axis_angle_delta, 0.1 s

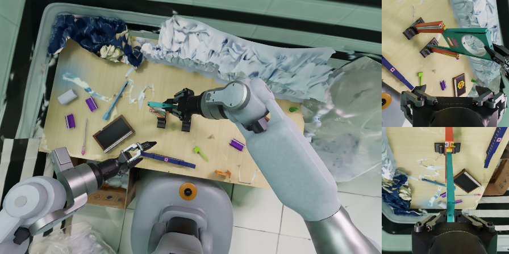R 565 121 375, 0 72 -70, -100 -1 0, 14. L 417 145 374, 38 -53 -76, 60 -48 64, 102. Camera 473 15 987, 6 2 -100, 15 -99 -1

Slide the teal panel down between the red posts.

right position: 0.0 0.0 -1.3; rotation: -0.88 -0.08 0.46 0.2; gripper: 0.0
left position: 0.0 0.0 0.0; gripper: 10.2
